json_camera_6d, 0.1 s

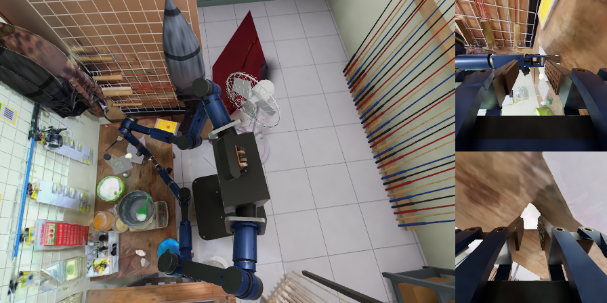R -506 32 1576, 16 42 89, -66 -63 42, 20. L -431 73 1446, -61 -61 50, 20 49 85, 40. Camera 1516, 0 -34 -94
{"right": {"position": [-0.506, 0.032, 1.576], "rotation": [-0.734, 0.655, -0.178, -0.659, -0.627, 0.415], "gripper": 0.020}, "left": {"position": [-0.431, 0.073, 1.446], "rotation": [0.766, -0.619, 0.176, 0.203, 0.492, 0.846], "gripper": 0.040}}

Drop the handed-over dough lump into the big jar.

{"right": {"position": [-0.506, 0.026, 1.558], "rotation": [-0.704, 0.682, -0.198, -0.690, -0.591, 0.417], "gripper": 0.019}, "left": {"position": [-0.430, 0.075, 1.447], "rotation": [0.770, -0.613, 0.178, 0.199, 0.495, 0.846], "gripper": 0.039}}
